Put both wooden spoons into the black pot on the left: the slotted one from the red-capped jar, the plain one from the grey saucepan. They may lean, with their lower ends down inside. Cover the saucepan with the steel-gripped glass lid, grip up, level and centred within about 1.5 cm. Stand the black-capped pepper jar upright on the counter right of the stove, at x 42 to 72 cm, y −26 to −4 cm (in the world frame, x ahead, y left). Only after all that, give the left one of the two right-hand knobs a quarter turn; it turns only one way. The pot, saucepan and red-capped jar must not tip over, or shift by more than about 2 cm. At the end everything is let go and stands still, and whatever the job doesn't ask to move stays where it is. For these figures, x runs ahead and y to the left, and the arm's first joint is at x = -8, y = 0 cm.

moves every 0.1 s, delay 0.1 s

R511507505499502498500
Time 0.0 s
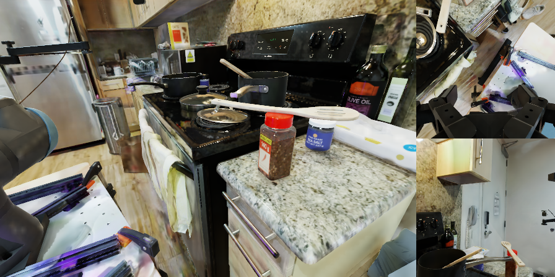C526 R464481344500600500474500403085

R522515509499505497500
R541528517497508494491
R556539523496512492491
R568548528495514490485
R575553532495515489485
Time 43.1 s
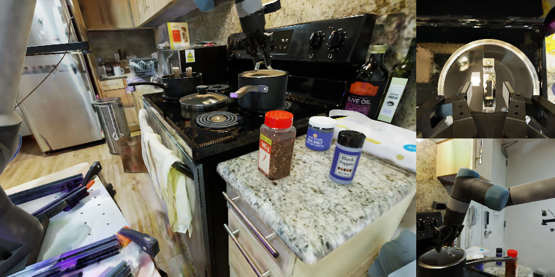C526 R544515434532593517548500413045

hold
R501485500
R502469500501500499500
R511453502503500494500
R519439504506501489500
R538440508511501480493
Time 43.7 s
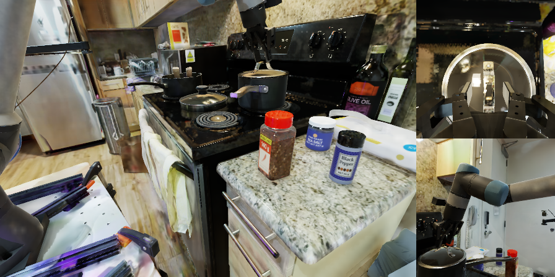C526 R544511435532593518548500413045

R554444511515502471493
R570455514519502463483
R580464516521502458483
R578475515521502459487
R573481514520502461490
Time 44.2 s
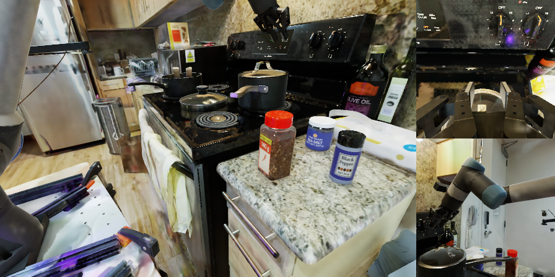C526 R561495439559575531547500412035

R555488509515502470500
R539493506511501478500
R523496502506501487500
R513498500503501493500
R507499499502501496500
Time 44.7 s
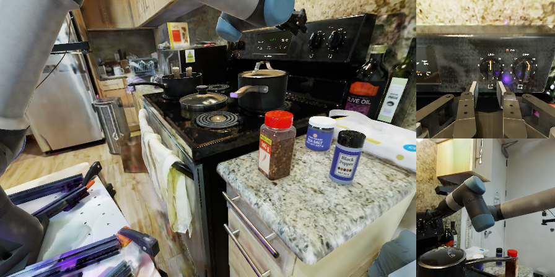C526 R577491443578549540546500411028

R504499499
R503499498
R502499498
R501500498
hold
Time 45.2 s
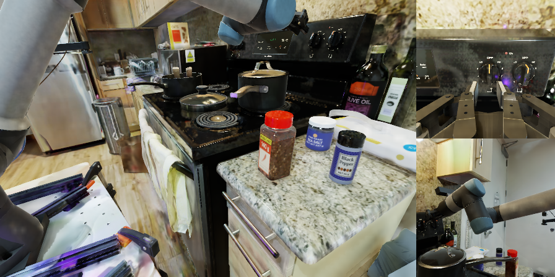C526 R578491443579546540545500411028

hold
hold
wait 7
R508505504501499498500
R517510507502499495500
R525515511503500493500
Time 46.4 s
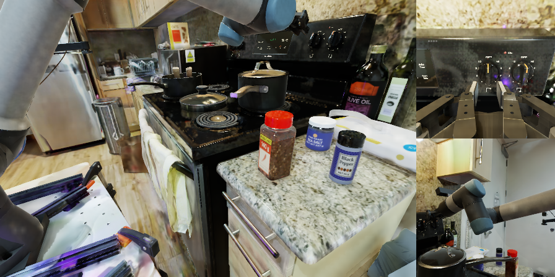C526 R579491443579546540545500411028

R531518513503500492500
R530516513503500494500
R527513512502500495500
R521509509501500497500
R516506507
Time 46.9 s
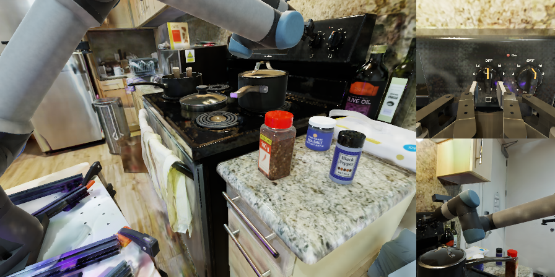C526 R587496446582540541545500411028

R511504505500500499489
R507502503500500499489
R504501501500500500489
R502501501
R502500500
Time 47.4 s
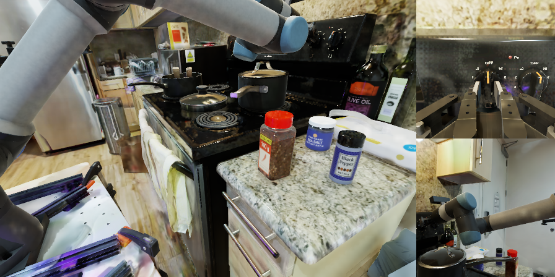C526 R590497448582539541545500411019

hold
hold
hold
hold
hold
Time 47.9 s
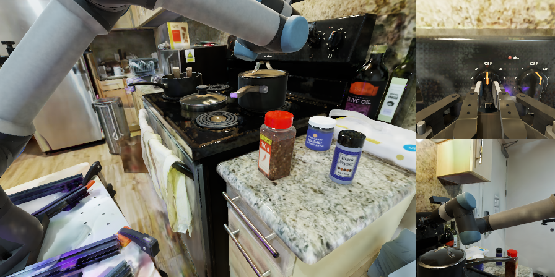C526 R590497448582539541545500411017

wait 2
R499500500491495495500
R499501500481491490500
R499501500469485484500
R499501500459481479500
R499501499452478476500
R500501499449476475500
